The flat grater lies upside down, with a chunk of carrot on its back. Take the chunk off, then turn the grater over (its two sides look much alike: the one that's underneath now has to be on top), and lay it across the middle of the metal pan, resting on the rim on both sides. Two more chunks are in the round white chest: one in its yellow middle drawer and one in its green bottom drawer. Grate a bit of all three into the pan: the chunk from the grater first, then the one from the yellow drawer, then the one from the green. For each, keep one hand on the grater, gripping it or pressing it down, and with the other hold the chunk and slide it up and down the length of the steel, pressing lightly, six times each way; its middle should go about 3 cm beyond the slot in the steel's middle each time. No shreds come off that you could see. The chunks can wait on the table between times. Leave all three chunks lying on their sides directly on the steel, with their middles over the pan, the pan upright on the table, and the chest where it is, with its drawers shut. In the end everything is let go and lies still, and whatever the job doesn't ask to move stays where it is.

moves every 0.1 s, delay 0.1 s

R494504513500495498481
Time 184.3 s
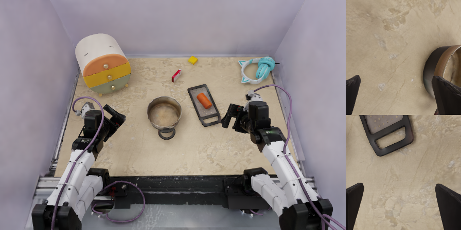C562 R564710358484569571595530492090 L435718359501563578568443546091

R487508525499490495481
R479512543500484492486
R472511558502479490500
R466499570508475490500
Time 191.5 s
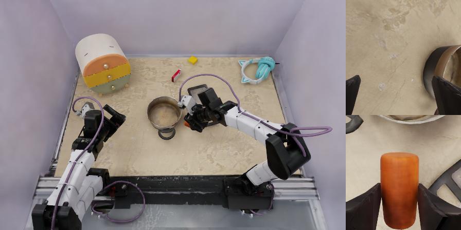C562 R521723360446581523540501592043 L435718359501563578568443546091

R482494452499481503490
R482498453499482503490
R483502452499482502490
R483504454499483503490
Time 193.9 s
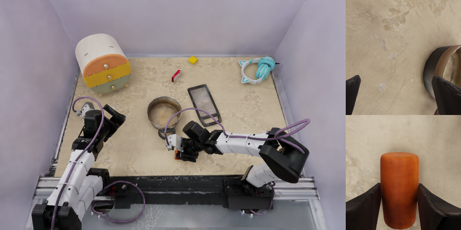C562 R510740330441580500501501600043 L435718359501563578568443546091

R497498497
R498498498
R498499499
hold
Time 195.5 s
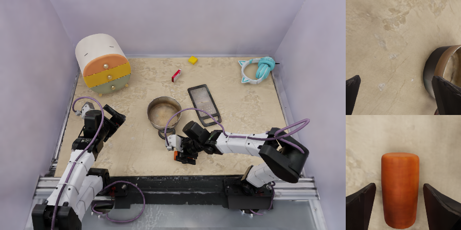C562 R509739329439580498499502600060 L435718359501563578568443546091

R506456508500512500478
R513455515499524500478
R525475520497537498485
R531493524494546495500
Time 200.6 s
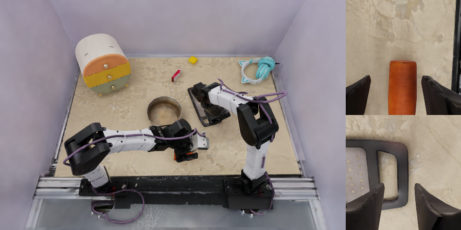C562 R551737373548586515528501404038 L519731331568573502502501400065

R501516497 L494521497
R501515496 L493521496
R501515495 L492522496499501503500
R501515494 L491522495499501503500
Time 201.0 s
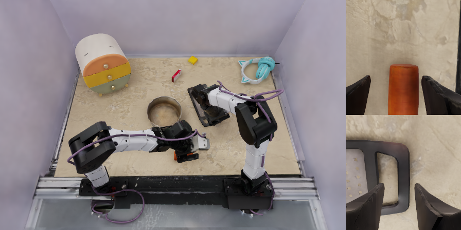C562 R551740373548586515528502404038 L520733332568573502502501400065

R502513494 L491519495499501503500
R502510494 L490516495499501503500
R502508495 L490513495499501503500
R501507495 L490512495499501503500
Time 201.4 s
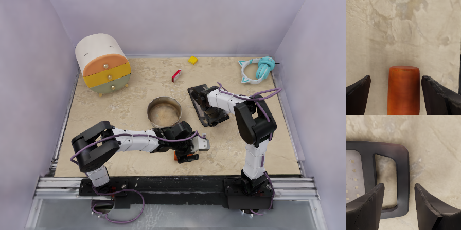C562 R551741373548586516528502404038 L521736332568573502502501400065

R502507495 L489513494499501503500
R502507494 L489513494499501503500
R502506495 L490511495499501503500
R501504497 L494506497
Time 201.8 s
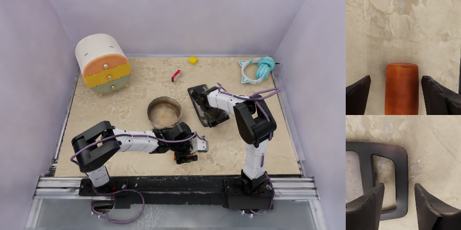C562 R552742373548586515528501404038 L519738331567574501501500400065

R499502499 L498502499
hold
hold
hold
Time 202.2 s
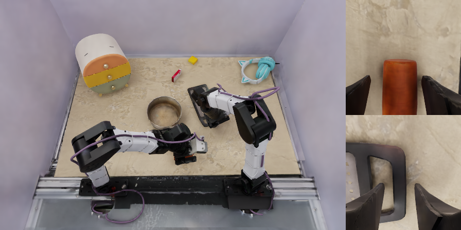C562 R552743372549586515528501404038 L518739330566575501501500400065

hold
R500500499499500501462 L500500500500499500460
R500500499499500501462 L500500500500499500460
R500500499499500501476 L500500500500499500460
R499500499499500501485 L500500501500499500460
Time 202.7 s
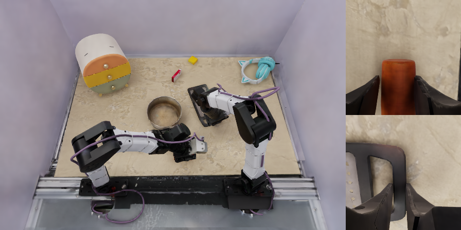C562 R552743372549586515528501404016 L518739330566575500500500400042

R499500499499499501485 L500500501500499500460
R499500499499500501485 L500500501500499500460
R497486505 L500483501
R495473510 L500467501
R492454519 L489449506500495500490
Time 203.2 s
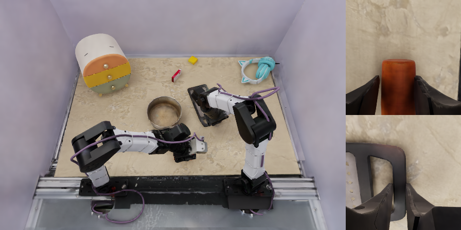C562 R551742372548587514528500404016 L517739330566575500500500400042

R492439528 L480432513501490499490
R489432527502494498490 L465430522502482497490
R488431520500489497490 L451439530501476499490
R479444503498477495490 L437459533500471501490
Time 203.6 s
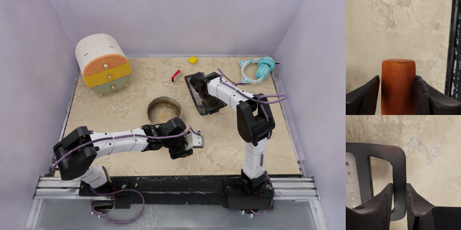C562 R546726382544588517528504404016 L512723332568573505508500400042

R471456492498467494490 L430475532498469503490
R462472481499459494490 L425490529498468504490
R459477479501455495490 L423498527497468504490
R460477482505455498490 L424500527498468504490
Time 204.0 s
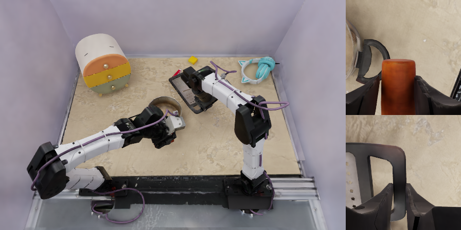C562 R536718378540589523555497417016 L492714342564572526536500407042

R459476487508455501490 L426500528498468503490
R461484493509460502490 L428499528499469502490
R463493497509464504490 L428500527499469502490
R473505503509476504490 L428502526499470502490
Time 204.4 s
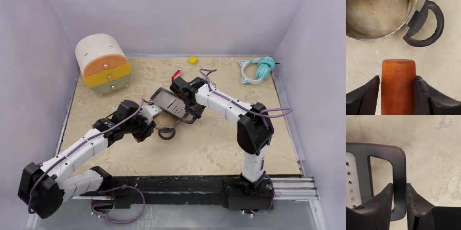C562 R526718370529589536584493447016 L469714351552573544565500424042

R482512508508486505490 L429503525499471501490
R487509511508493505490 L431507524499472501490
R490508509507495504490 L434509523499473500490
R493502506505496502490 L448508520500480500490
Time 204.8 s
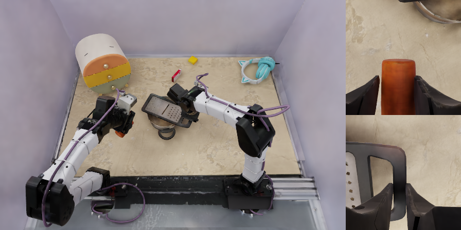C562 R522724370522588542591498458016 L446716360532575558587500451042

R495498504504497501490 L460506519501485500490
R495497504503497501490 L479501514503493500490
R496497503503498501490 L491497510504498500490
R496497503503498501490 L498495506504501500490
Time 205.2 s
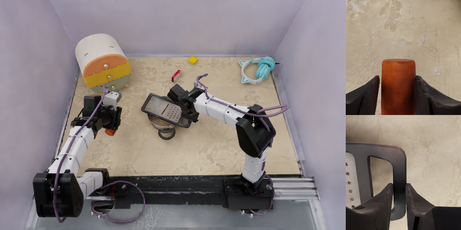C562 R522725370521588544591499460016 L433719363521577561595499468042

R496498503503498501490 L499494505503501500490
R496498503503498501490 L499495504503501500490
R497498502503499501490 L499495504
R497497502 L499495503
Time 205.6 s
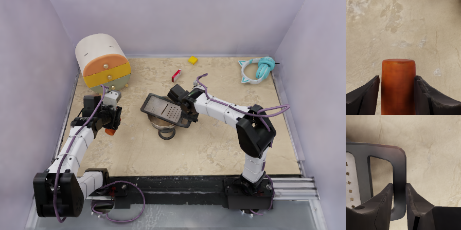C562 R521725371520587545592500461016 L433719364522576562595499468042

R498497501 L499496503
R499497501 L499497502
R500497502 L499497501
R501497502 L499497501
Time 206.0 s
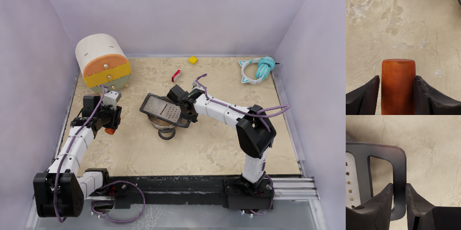C562 R520725371519587546592500462016 L433719364522575562594500467042

R501497502 L500498500
R501497502
R501497502
R501497502
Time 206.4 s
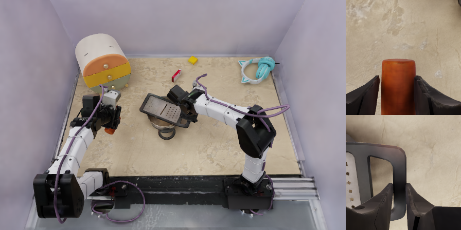C562 R520725371519587546592500462016 L433718364522574563594500467042

R501497502
R501498501
R501498501
R501498501
R501498501
R501498501
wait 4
R500499500500500500521
R500498500500500500521
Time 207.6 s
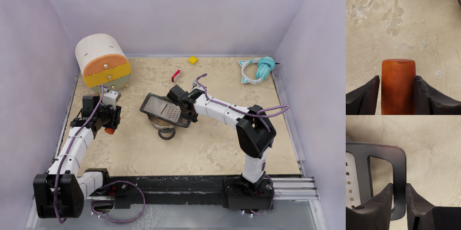C562 R521725371519587546592500462016 L433718364522574563594500467042

R500498500500500500519
hold
hold
hold
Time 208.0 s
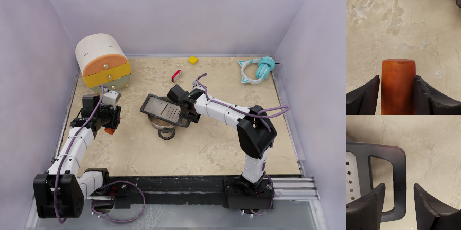C562 R521724371519586547592500461036 L433718364522574563594500467042

hold
R499485500
R499470500
R503464499500497510509
R508466496501495520509
R515482489500491531507
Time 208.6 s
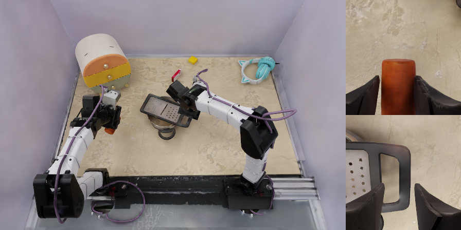C562 R520716371515586548592505462041 L433718364522574563594500467042

R513496490500488538500
R504507493501484543500
R493510495503481546500
R486507499505479549500
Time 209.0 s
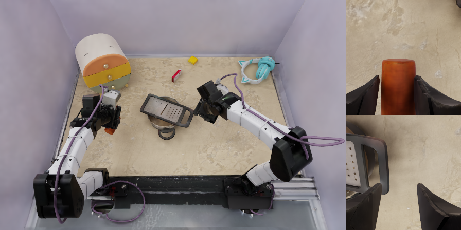C562 R532714367488586549587533463044 L433718364522574563594500467042

R481502500508478551500
R476500502510478552500
R472500502512477553500
R471499502513477553500
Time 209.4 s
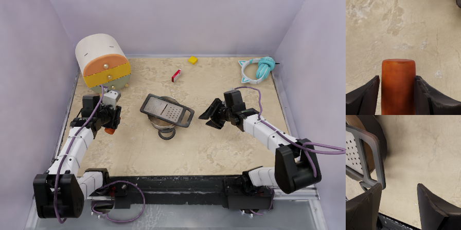C562 R535721366450572548568567469044 L433718364522574563594500467042

R472499502514478554500
R476493500514480549500
R480485499516482545500
R486480498516485535500
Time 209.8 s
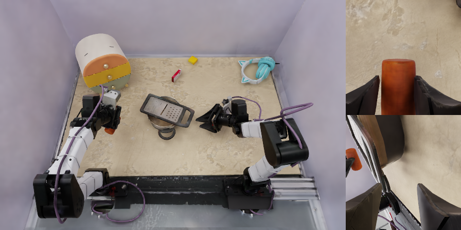C562 R530729367422546543539589476044 L433718364522574563594500467042

R490480494514487526500
R494479490512489518500
R495477490511490511500
R497482490509491507500
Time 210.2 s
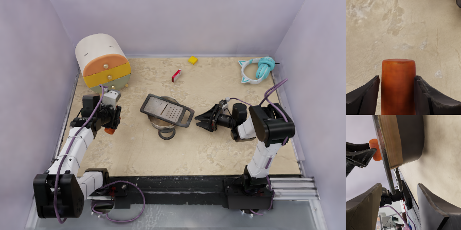C562 R527727369413525542520597484044 L433718364522574563594500467042

R499491489505493505500
R499494489503494504500
R499497490502495503500
R499501491500496502500
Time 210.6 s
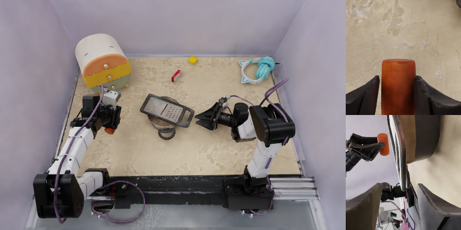C562 R527723368410518540516598490044 L433718365522574563594500467042

R500502494500497501500
R500502497
hold
hold
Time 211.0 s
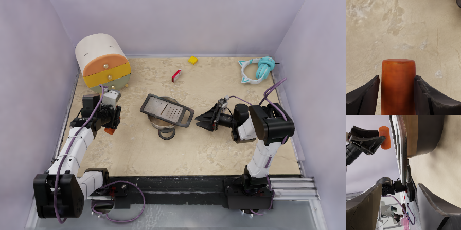C562 R527723366408517537514599492044 L433718365522574563594500467042

R500502501
R500502501
R500502501
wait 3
R493503504
R486505507
R483505510
